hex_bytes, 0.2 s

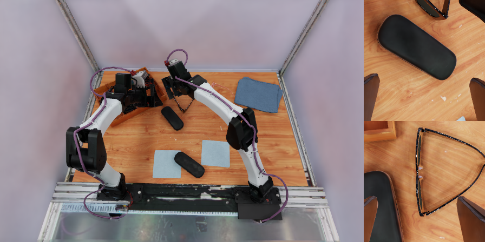R -33 784 628, -28 68 68, 89 -7 44, 74. L -143 790 560, 60 60 54, 80 -48 -36, 84. Camera 957, -1 87 50, 100 1 0

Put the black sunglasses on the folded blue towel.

8287DE81581B7FF7EF2BC8008008008008008000F7
